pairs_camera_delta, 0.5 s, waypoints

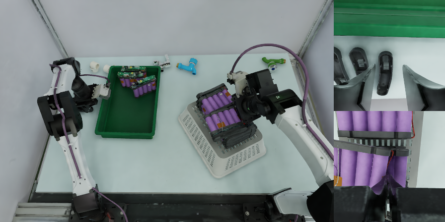R 253 18 879, -20 3 98, 89 -42 20, 0. L -347 -23 1132, 30 54 79, -2 83 -56, 44. Camera 963, -6 -54 -84

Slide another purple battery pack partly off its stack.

R: position x=+0 y=-14 z=-63 rotation rx=+0.1 ry=+0.1 rz=+1.8 grip=+41 | L: position x=+98 y=-43 z=-138 rotation rx=+29.1 ry=+13.5 rz=+0.3 grip=+24
